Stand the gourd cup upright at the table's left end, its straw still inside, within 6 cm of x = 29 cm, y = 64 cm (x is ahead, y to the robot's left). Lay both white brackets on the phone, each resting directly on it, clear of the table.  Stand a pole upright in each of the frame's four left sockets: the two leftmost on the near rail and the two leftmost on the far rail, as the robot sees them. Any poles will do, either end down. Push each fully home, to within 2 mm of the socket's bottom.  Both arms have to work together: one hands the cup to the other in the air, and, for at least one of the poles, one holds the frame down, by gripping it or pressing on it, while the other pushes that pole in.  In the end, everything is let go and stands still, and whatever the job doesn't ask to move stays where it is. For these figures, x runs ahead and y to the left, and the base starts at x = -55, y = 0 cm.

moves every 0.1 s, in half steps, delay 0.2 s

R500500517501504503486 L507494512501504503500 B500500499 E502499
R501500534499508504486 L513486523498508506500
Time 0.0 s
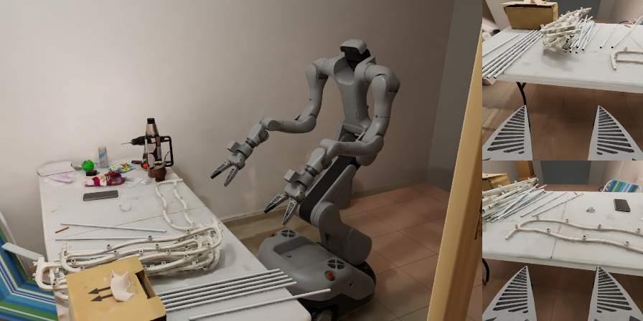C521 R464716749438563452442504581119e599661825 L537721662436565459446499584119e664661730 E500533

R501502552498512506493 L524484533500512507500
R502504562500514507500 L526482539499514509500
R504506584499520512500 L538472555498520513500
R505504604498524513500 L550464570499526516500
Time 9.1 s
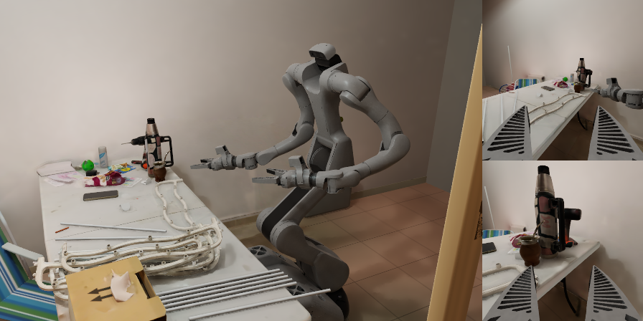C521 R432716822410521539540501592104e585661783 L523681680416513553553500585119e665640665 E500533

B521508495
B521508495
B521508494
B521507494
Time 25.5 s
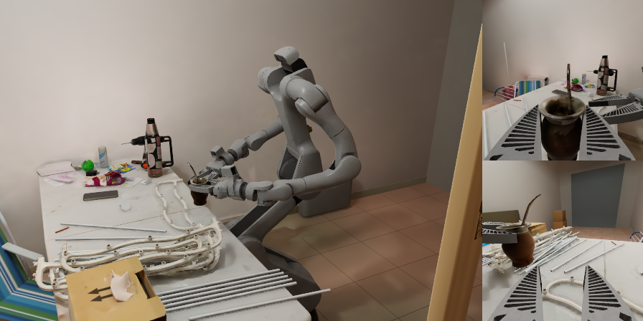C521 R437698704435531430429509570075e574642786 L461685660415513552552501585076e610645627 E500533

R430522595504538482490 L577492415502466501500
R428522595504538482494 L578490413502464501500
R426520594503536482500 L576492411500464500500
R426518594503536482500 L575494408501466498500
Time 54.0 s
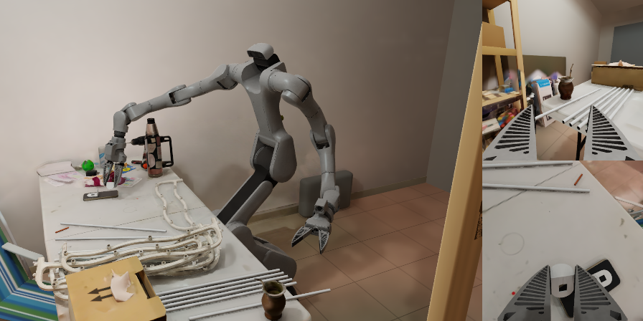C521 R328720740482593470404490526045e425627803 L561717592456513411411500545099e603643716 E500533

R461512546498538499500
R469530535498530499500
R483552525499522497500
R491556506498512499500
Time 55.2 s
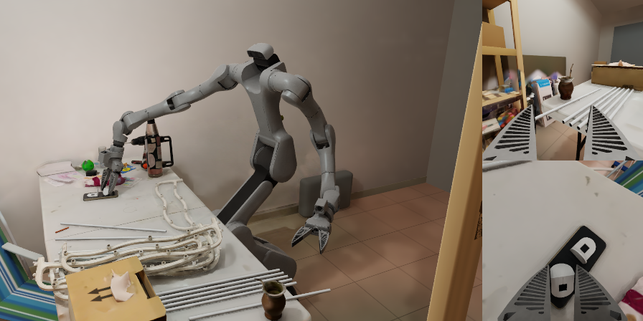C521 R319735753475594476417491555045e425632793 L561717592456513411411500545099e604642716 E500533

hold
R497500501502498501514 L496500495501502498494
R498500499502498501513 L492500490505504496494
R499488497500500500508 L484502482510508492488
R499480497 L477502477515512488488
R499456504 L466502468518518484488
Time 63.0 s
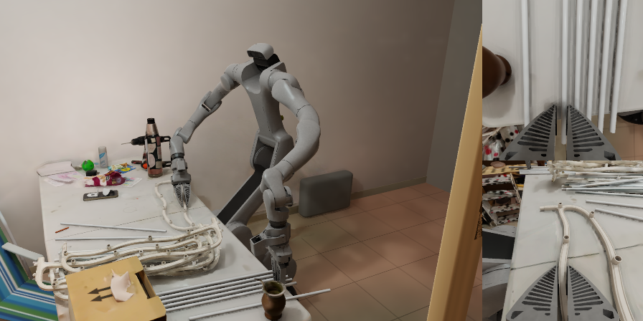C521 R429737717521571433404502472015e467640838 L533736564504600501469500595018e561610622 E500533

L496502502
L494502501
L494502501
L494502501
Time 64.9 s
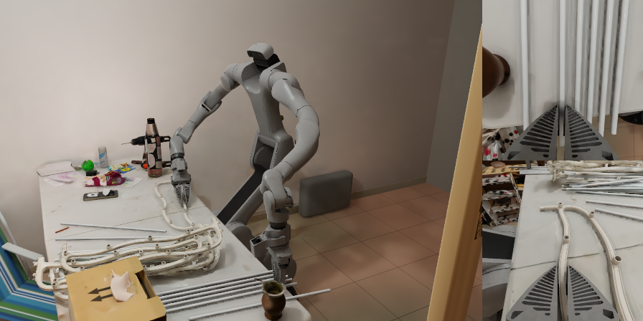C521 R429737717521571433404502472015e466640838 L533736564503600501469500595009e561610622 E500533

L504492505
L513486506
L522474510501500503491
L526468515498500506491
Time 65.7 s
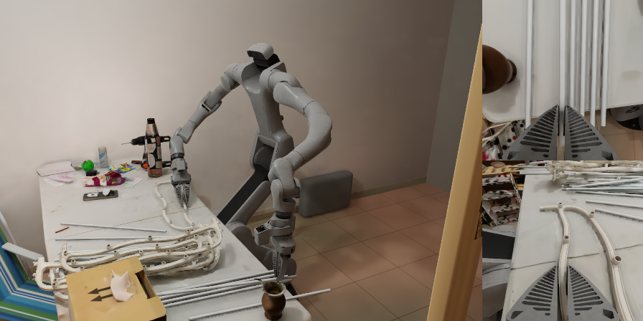C521 R429737717521571433404502472015e466640838 L533726567491600497468500595009e576602626 E500533

L525502534497502508491e561498532
L528506536498502506491e563518536
L523514555502500511491
L517508550500500514491
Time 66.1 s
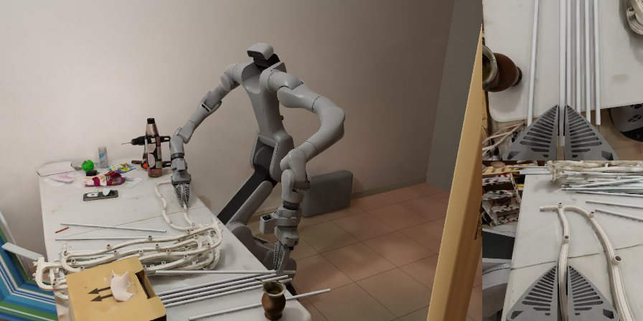C521 R429737717521571433404502472015e466640838 L533722570480598492468501595009e590599633 E500533

L504498558495502521491
L490486568492502529491
L478486582495502533491
L466482586494500534491
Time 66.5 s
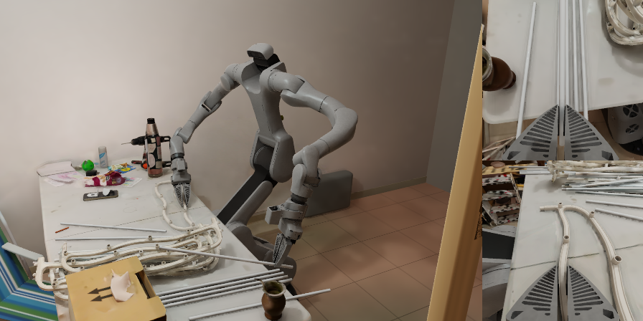C521 R429737717521571433404502472015e466640838 L531718577465593487469502595009e603604644 E500533

L449472582491502538491e569550612
L443468580490502539491e554550612
L434464579490502539491
L437464575489502538491
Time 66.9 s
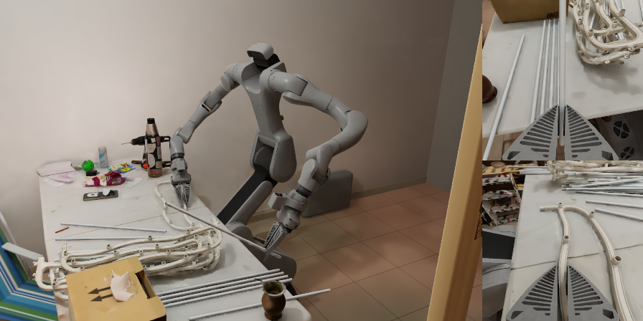C521 R429737717521571433404502472015e466640838 L520712595439578482472500596009e618613666 E500533

L438466581490504539491
L439466579492506540491
L439470579493508539491
L442476579494510537491
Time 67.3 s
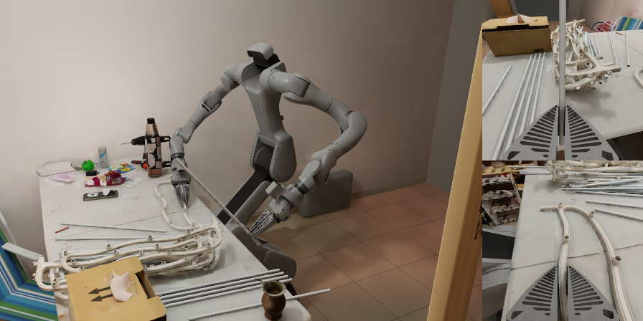C521 R429737717521571433404502472015e466640838 L507706611420556481476499597009e622620682 E500533

L445480581495514535491
L444482578495518535491
L447486578496520534491
L447490578496522534491e457562507
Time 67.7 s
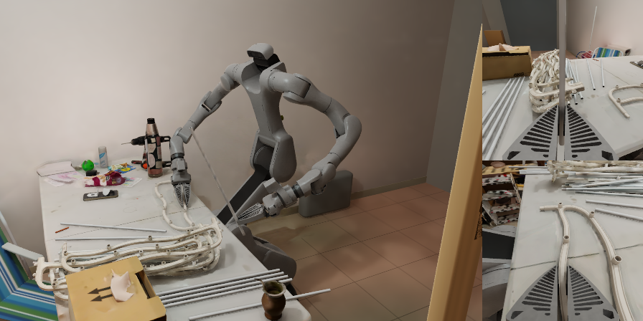C521 R429737717521571433404502472015e466640838 L498704627408537489487497599009e619628689 E500533

L442492582496522531491e447566500
L435494581496522531491
L429494582496520527491
L424496579497518522491
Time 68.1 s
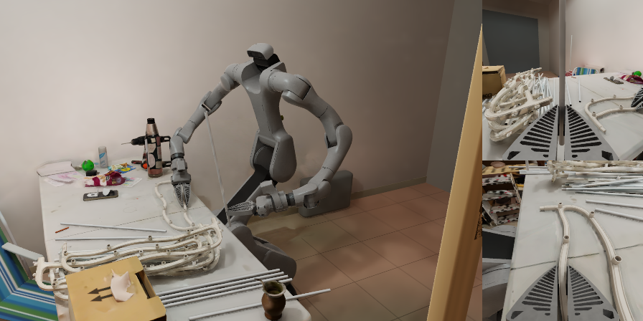C521 R429737717521571433404502472015e466640838 L485705647401513506506498600009e609640690 E500533

L418496577499514516491
L413498574499510512491
L411498570500506507491
L409500566
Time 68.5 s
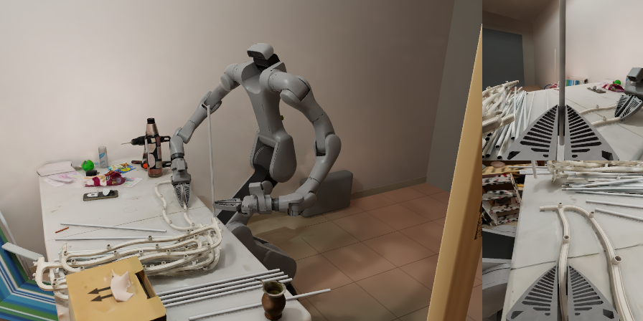C521 R429737717521571433404502472015e466640838 L469706664401504516516500599009e598650690 E500533

L407500565501502503491
L408500568502504501491
L406498567
L406498567499502502491
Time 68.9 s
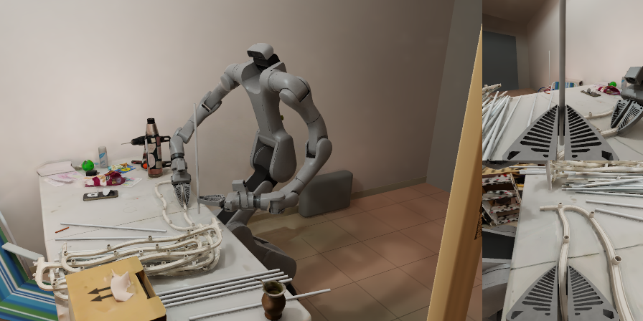C521 R429737717521571433404502472015e466640838 L453707677402504519519500598009e590655694 E500533

L408498568501504503491
L409502566
L406504567502502501491
L405502568500504500491
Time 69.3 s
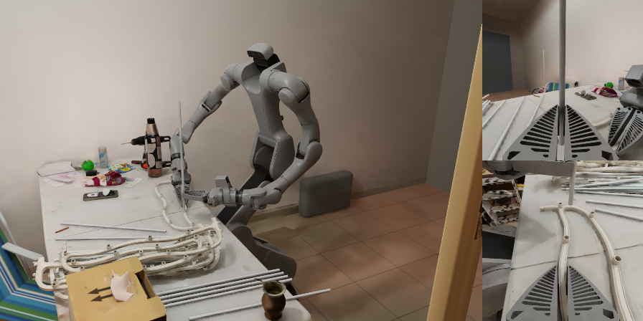C521 R429737717521571433404502472015e466640838 L435708692402503522522501598009e580659697 E500533

L410500565
L415500561502502501491
L431508548
L445510535
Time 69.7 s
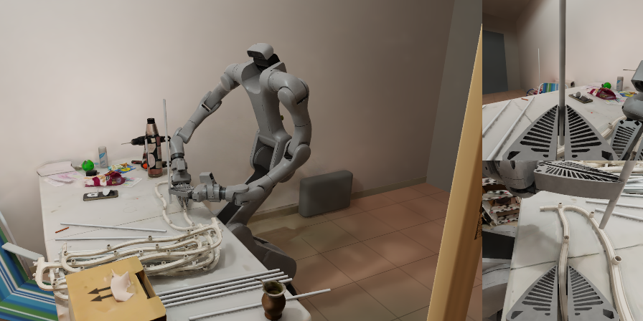C521 R429737717521571433404502472015e466640838 L417710706403503524524500597009e567663699 E500533

L470512519e465504476
L489514505e480504472
L500514493
L498502496
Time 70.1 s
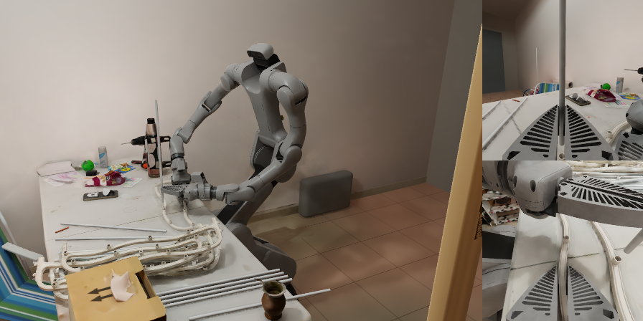C521 R429737717521571433404502472015e466640838 L411713711403503524524500597009e559664697 E500533

L498496499
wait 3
L499504502500502500507
L502512504
L501518506
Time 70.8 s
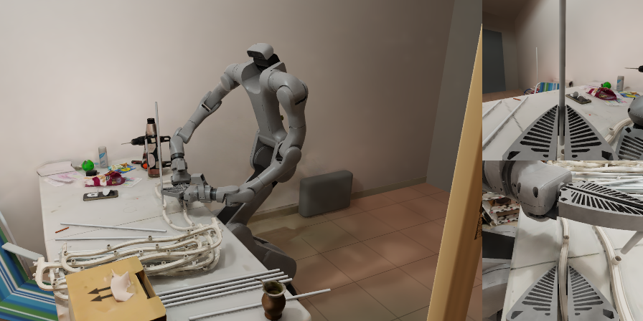C521 R429737717521571433404502472015e466640838 L411714711403503525525500597009e558664695 E500533

L501520506
L501518503
L499516502
L497516501
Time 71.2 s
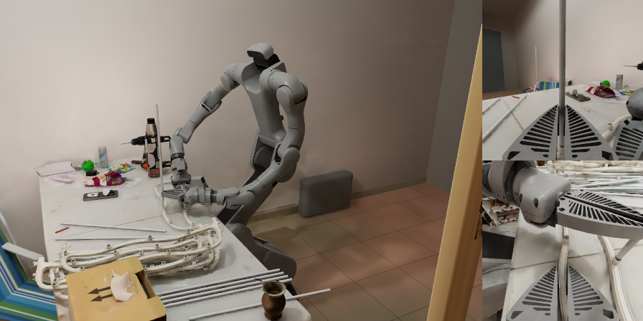C521 R429737717521571433404502472015e466640838 L411718711403503525525500597009e555664693 E500533

L497518501
L497522501
L497522501
L497518501
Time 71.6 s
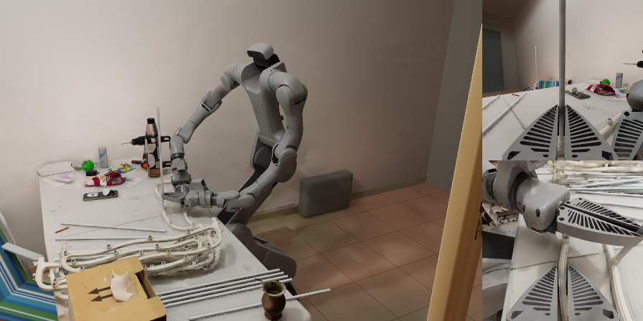C521 R429737717521571433404502472015e466640838 L411722711403503525525500597009e551664691 E500533

L497514501
L497506501
L500504500
L500504500
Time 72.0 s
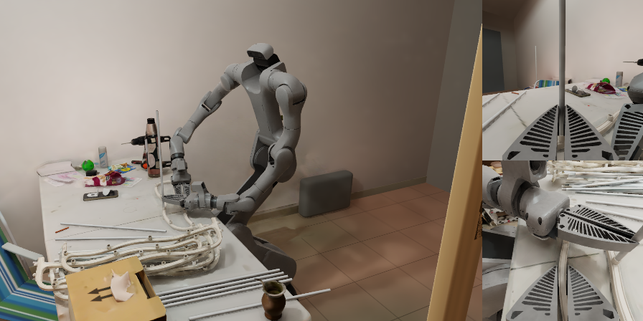C521 R429737717521571433404502472015e466640838 L411723712403502525525500597009e548664689 E500533

L500504500
L500504500
L500504500
L500504500
L500504500
L500504500
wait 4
L500504500500500500525
L500504500500500500525
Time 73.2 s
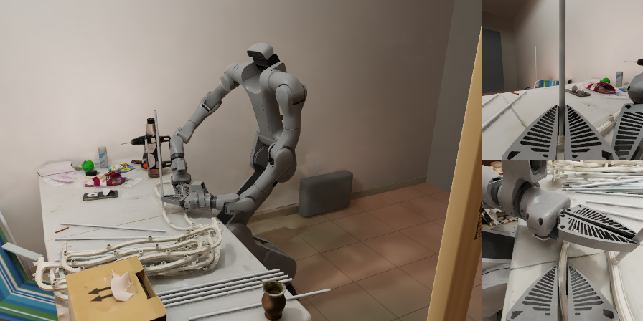C521 R429737717521571433404502472015e466640838 L411724712403503525525500597014e547664689 E500533

L500494500499500502514
L500492500
hold
hold
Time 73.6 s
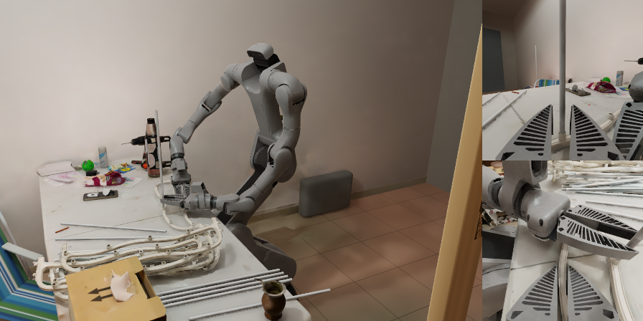C521 R429737717521571433404502472015e466640838 L411724712403503525525500597032e547664689 E500533

hold
L507496497
L515494496
L541490489
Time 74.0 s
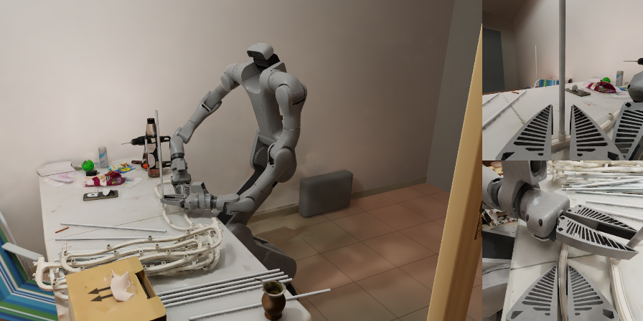C521 R429737717521571433404502472015e466640838 L411723711403502525525501597032e551664690 E500533

L563484482
L584482463
L595480446501498498500
L597484433501496498500
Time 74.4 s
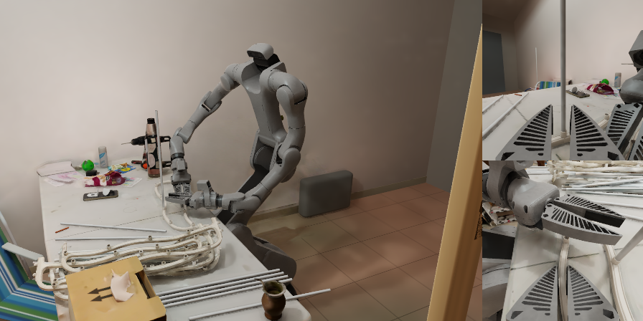C521 R429737717521571433404502472015e466640838 L421719707403502525525501597032e562663692 E500533

L593486431499496497500
L590486425499496497500
L588484427501496498500
L588484427
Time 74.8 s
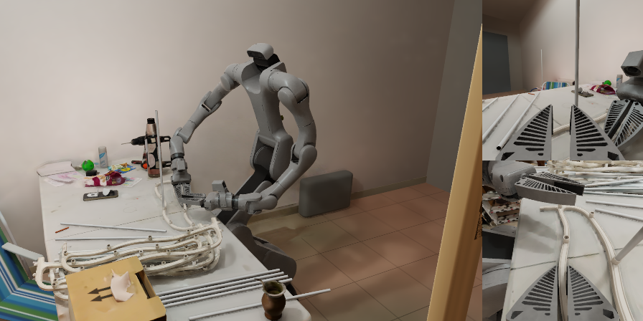C521 R429737717521571433404502472015e466640838 L439714691402502521521501598032e579660691 E500533

L588484427501496498500
L587484426
L587482429499496497500e556464471
L587480426
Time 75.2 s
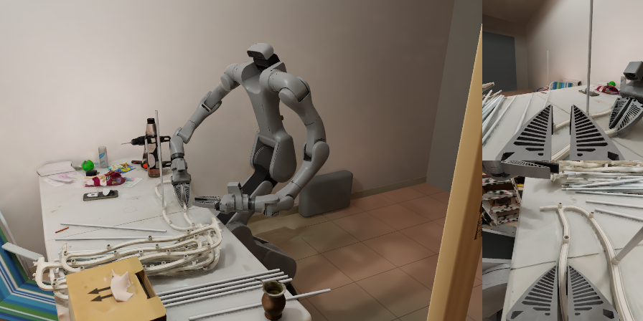C521 R429737717521571433404502472015e466640838 L459710673402502517517500598032e592653686 E500533

L587482426499496497500
L583484424499494494500
L582486423501492491500
L578492418501486484500
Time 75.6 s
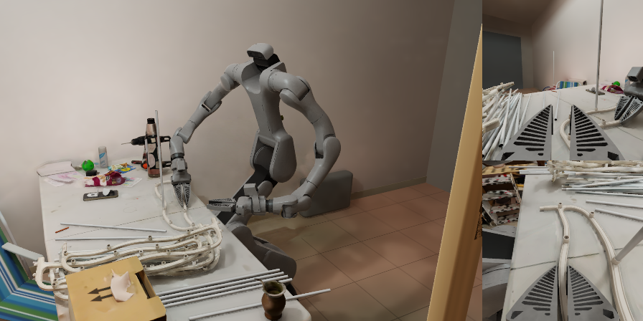C521 R429737717521571433404502472015e466640838 L476706656401505512513500599032e603644682 E500533

L574496417503482478500
L568500418504480473500
L565504419504478469500
L560508422505476467500
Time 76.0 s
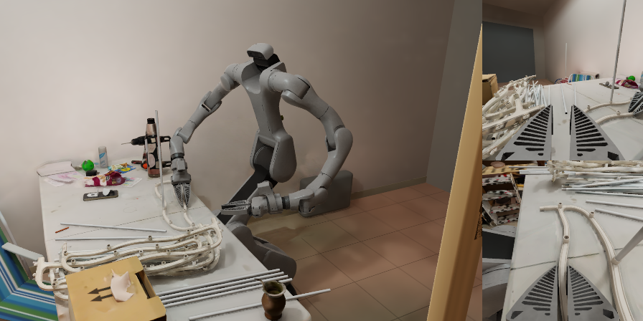C521 R429737717521571433404502472015e466640838 L489703636402520498498499600032e614632681 E500533

L556512429506478466500e542436507
L552518431506482466500
L550520430508482464500
L547526431509486462500
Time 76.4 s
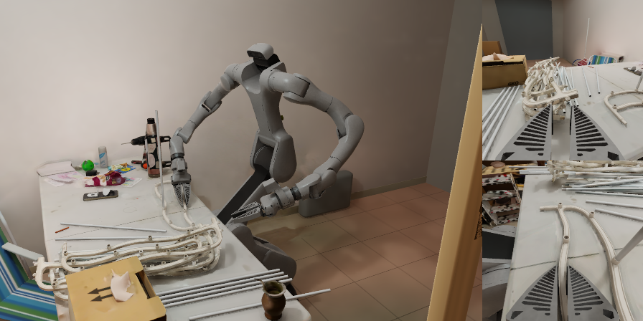C521 R429737717521571433404502472015e466640838 L500704619411543483481499598032e621619679 E500533

L545530434509490462500
L542532434510492461500
L539534435510494461500
L535536434511496462500
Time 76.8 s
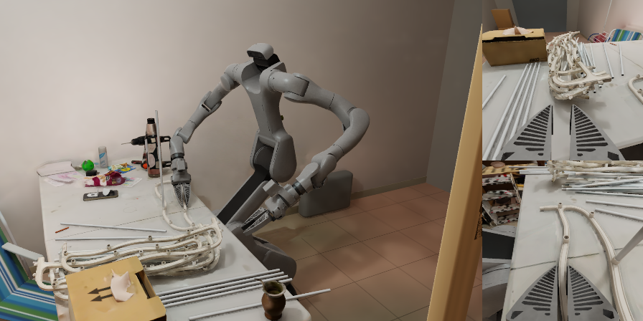C521 R429737717521571433404502472015e466640838 L509708606426564479473499596032e621612671 E500533

L536536430511498462500
L535534427510498461500
L534532429510498461500e424480402
L533530433513498460495
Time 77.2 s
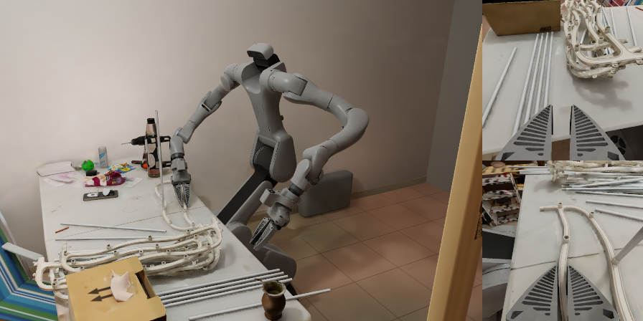C521 R429737717521571433404502472015e466640838 L516715592447583483470500595032e612607654 E500533

L528522430511498462495
L522512435507500468493
L514500440504500473493
L507496454505500479493e428492456
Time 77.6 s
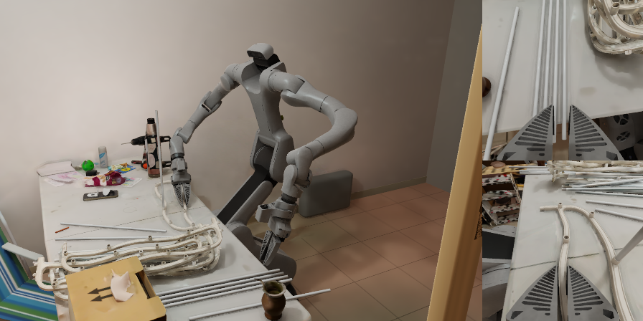C521 R429737717521571433404502472015e466640838 L524724581472596492469499595026e595602637 E500533

L498484450501500484500e444508469
L487488462503498488500
L492490466503498488500
L489486459502498487500
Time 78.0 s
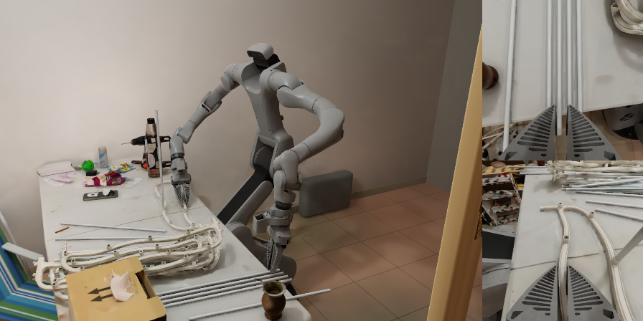C521 R429737717521571433404502472015e466640838 L529727577489599497470499595019e581601628 E500533

L492494466503498485500
L483496472504498491500
L480498476503498495500
L485508487
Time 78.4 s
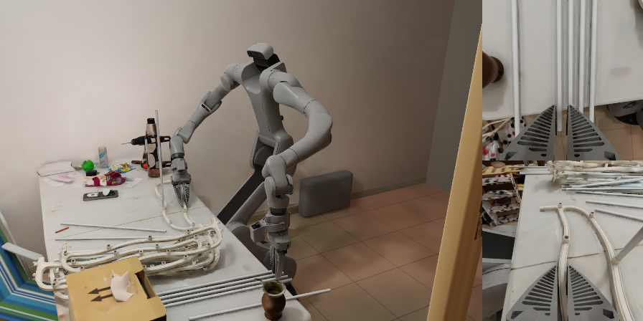C521 R429737717521571433404502472015e466640838 L531728570502600500469501595019e570604623 E500533

L486514495
L496512502
L499506502
hold
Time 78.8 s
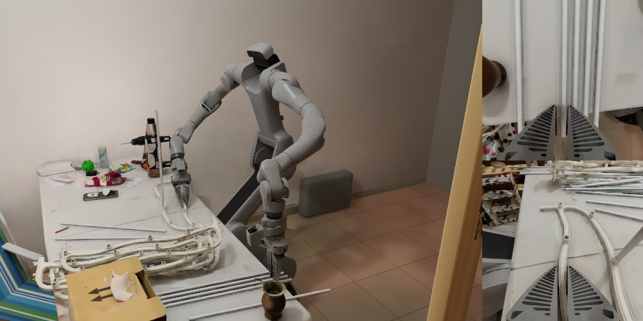C521 R429737717521571433404502472015e466640838 L530730569502600501468500595019e566606622 E500533

hold
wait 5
L499504502501500498500
L499508502
L494510501501500498500
